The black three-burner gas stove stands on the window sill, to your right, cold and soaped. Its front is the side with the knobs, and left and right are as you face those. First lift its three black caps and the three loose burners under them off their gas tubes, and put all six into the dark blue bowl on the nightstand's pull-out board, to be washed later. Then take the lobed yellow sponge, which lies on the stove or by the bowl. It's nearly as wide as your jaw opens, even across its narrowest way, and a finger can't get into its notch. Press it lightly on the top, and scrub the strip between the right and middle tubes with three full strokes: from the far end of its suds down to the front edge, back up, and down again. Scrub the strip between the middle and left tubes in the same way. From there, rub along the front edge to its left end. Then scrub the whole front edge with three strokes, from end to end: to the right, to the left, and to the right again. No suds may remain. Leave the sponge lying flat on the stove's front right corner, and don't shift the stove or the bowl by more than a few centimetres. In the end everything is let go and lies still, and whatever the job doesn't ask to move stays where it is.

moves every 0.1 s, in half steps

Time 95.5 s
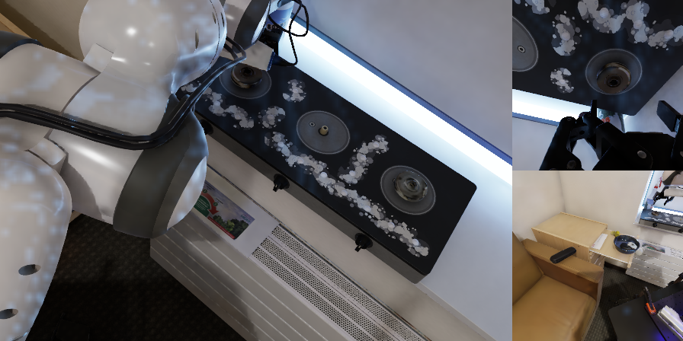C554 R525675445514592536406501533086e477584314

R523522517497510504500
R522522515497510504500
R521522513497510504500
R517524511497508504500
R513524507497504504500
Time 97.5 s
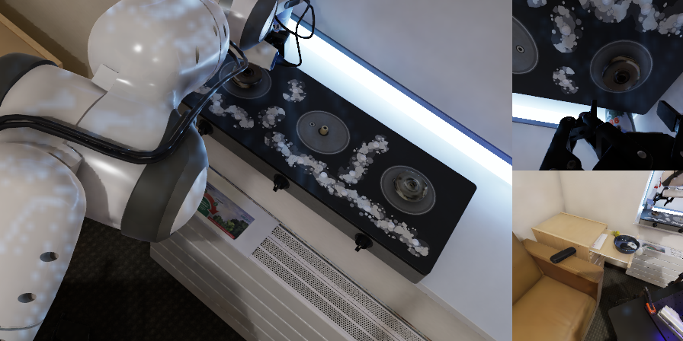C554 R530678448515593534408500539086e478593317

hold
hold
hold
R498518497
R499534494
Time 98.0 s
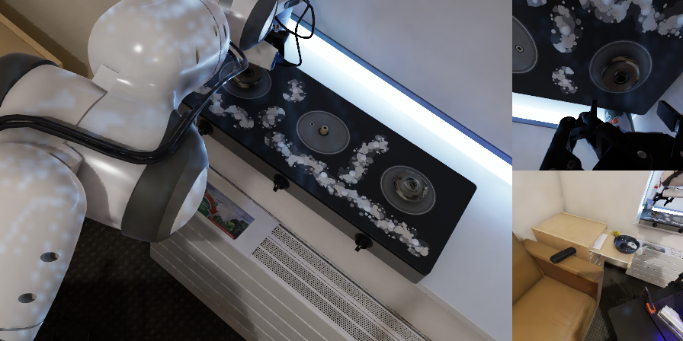C554 R529678448514593534408500538086e478593317

R499552494
R500558496
R501550502
R502542503
R503532505
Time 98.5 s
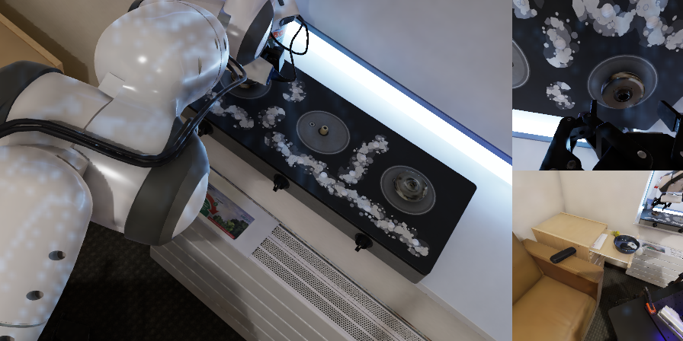C554 R529688447513594533408500538086e478596318

R505526504
R505520504
R505518504
R505518504
R505520504
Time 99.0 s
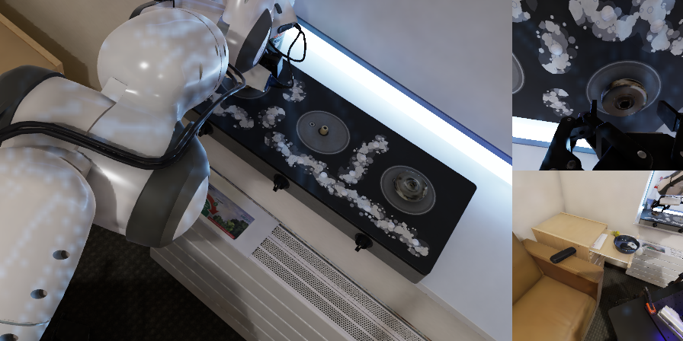C554 R528691446513594533408500538086e479598318

R505520504
R506516506
R506510506
R506504506
R506500506
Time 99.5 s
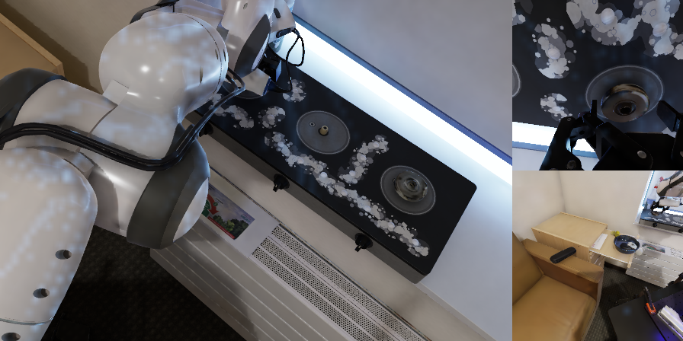C554 R528693446513594533408499538086e479599319

R506500506
R506500506
R505502504
R504504503
R504504500
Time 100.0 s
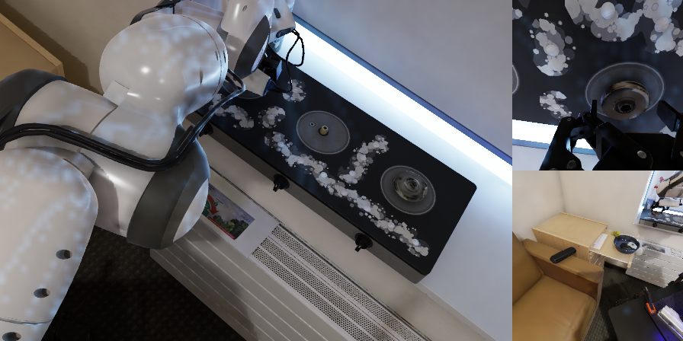C554 R529693447514593534408499538086e479599319

hold
hold
hold
hold
hold
R497498499500500500460
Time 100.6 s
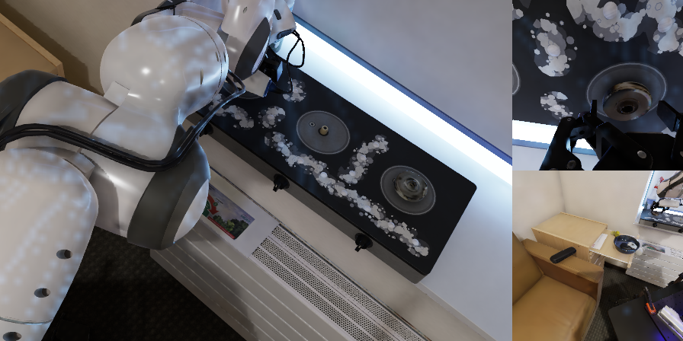C554 R529694447514593535408500538085e479600319

R497498499500500500460
R499498498500500500460
R499498498500500500460
R499500498499500498460
R499498498499500498460
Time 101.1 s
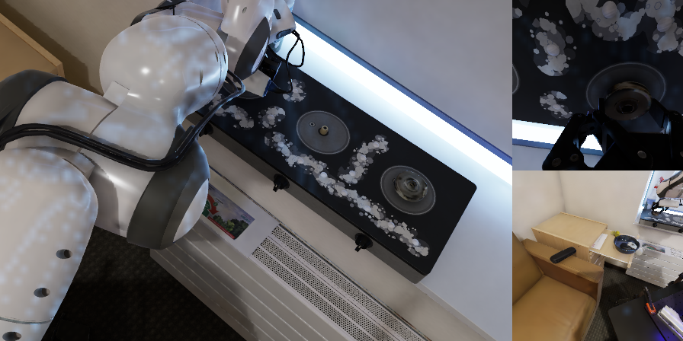C554 R529694447514593535408500538067e479599319

R499498498500500500460
hold
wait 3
R501470497
R501440497
R471416482
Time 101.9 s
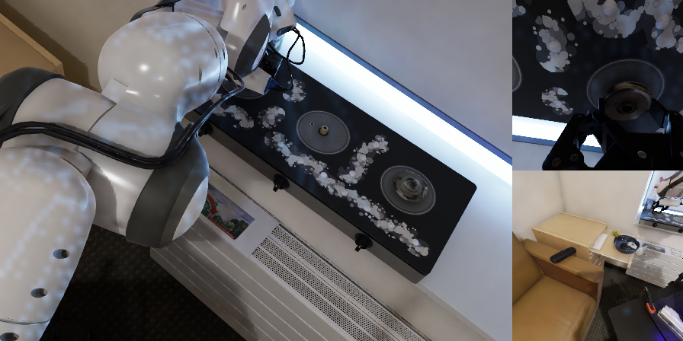C554 R529691447515592535408500538067e478597318

R441402464
R415424451
R400452439
R396480432
R421494441497504502490
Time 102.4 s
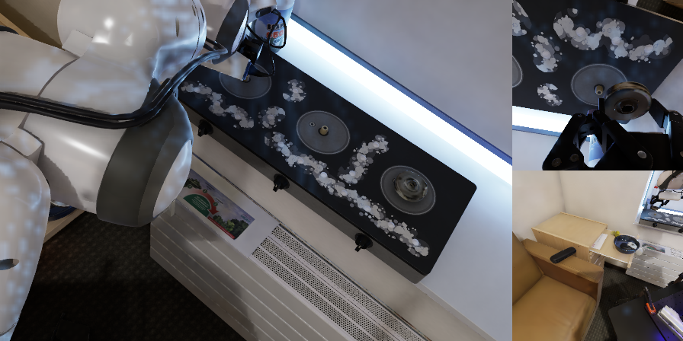C554 R515680442513592536407500536067e473580313

R428500441497506499490
R431498442497506499490
R425496443
R435494454
R434496455500498500490
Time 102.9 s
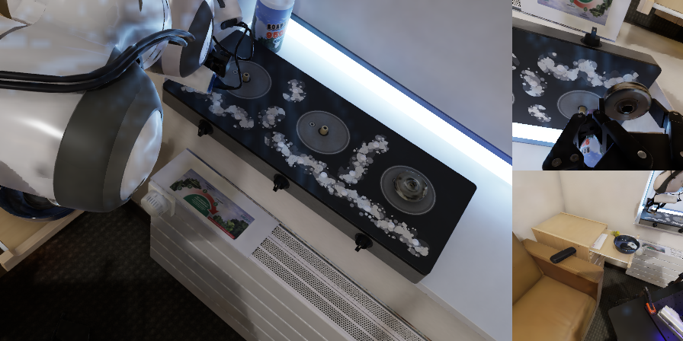C554 R501682433513593534407500536067e467570309

R432498456498492501490
R425504452496488500490
R437500462497490499490
R432502465498486501490
R428504465498484501490
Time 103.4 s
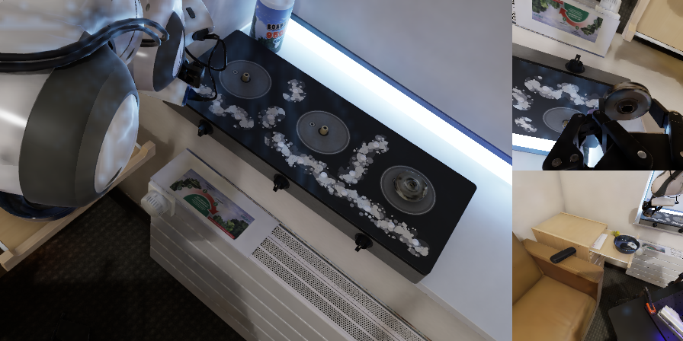C554 R489685425511594532404501530067e463565306

R421508461497482502490
R437504469496484500490
R435504470496484500490
R432506469497482499490
R424508467497480499490
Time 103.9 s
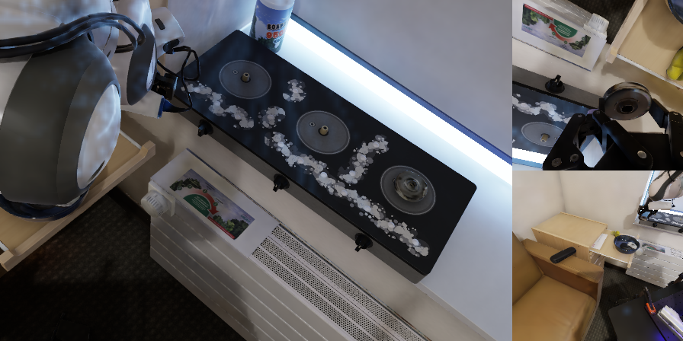C554 R476689417507595530402501520067e460561304

R435506474498482501490
R435504474498482501490
R433504473498480501490
R426506470497478499490
R439504477497482499490
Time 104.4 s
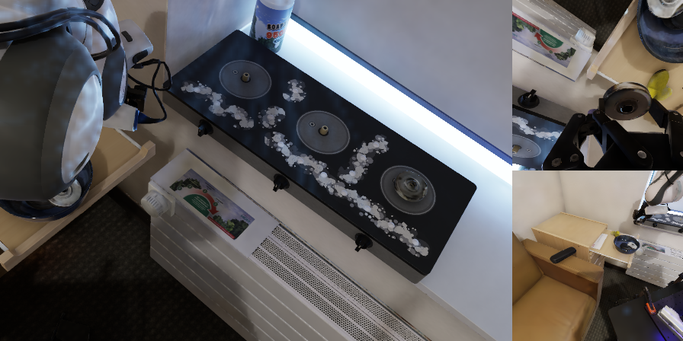C554 R462693409503596527400500509067e458559302

R435504477497482499490
R432506476497480499490
R425508473498478501490
R439504481498482501490
R439508481500484500490
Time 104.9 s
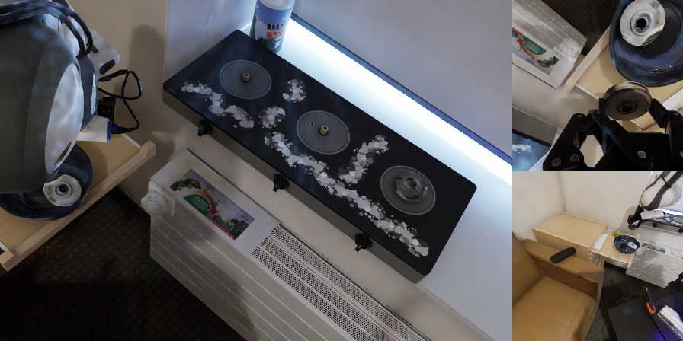C554 R449697402499597524400500498067e455558301

R440512483500486500490
R437518482500488500490
R445514487500492500490
R455514493
R466512501
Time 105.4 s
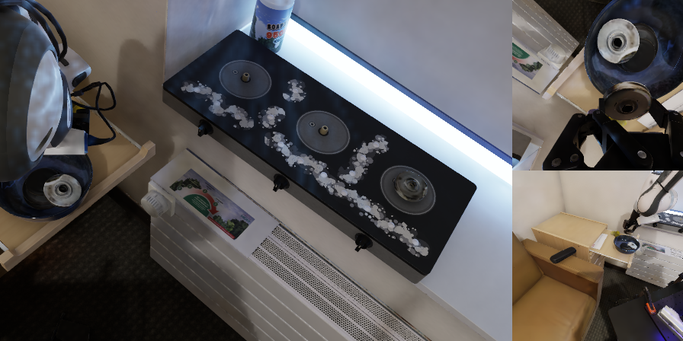C554 R439701395497597522401499490067e452558301

R473512506
R478512510
R480512513
R482510517
R483512519
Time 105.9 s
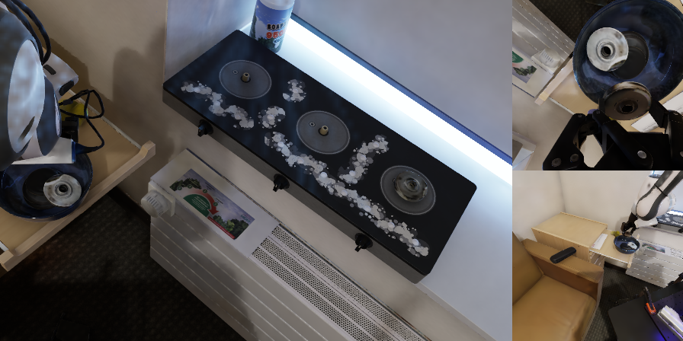C554 R435703392498597522401500490067e449558302

R484512520
R484514520
R487512521
R490508524
R494506526
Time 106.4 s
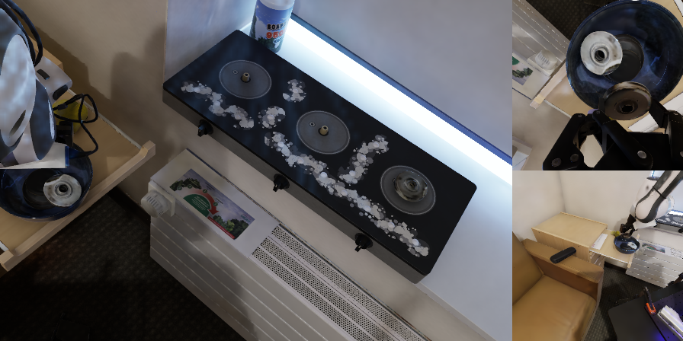C554 R432705391498597522401500490067e447558302

R497504527
R497502527
R497504527
R497504527
R498504524
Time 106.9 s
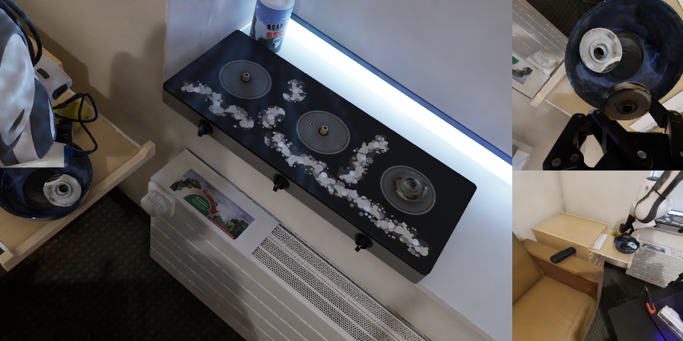C554 R432705393498597523400500491067e447559303

R499504519
R501502511
hold
hold
R500498496
